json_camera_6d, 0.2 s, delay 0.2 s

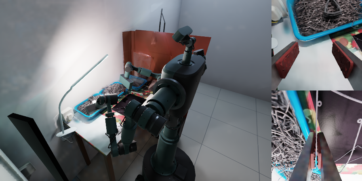R -112 1 1290, -19 79 58, 65 54 -53, 1. L -301 146 990, -39 34 86, 80 -34 49, 46. Camera 826, 0 -83 -56
{"right": {"position": [-0.112, 0.001, 1.290], "rotation": [0.735, -0.273, 0.620, 0.650, 0.544, -0.531], "gripper": 0.001}, "left": {"position": [-0.301, 0.146, 0.990], "rotation": [-0.460, -0.876, 0.141, 0.800, -0.341, 0.494], "gripper": 0.046}}

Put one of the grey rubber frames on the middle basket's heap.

{"right": {"position": [-0.159, -0.039, 1.319], "rotation": [0.757, -0.134, 0.639, 0.545, 0.670, -0.504], "gripper": 0.000}, "left": {"position": [-0.301, 0.145, 0.991], "rotation": [-0.461, -0.876, 0.141, 0.800, -0.341, 0.494], "gripper": 0.045}}
